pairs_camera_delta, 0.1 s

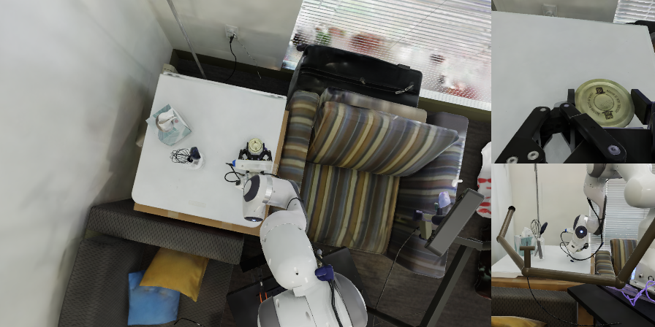R 43 -82 1019, 4 -82 57, 100 4 -1, 65. Camera 1056, 0 -6 -100

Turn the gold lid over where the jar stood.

position x=-1 y=+8 z=-5 rotation rx=-7.3 ry=+0.2 rz=+1.0 grip=-40
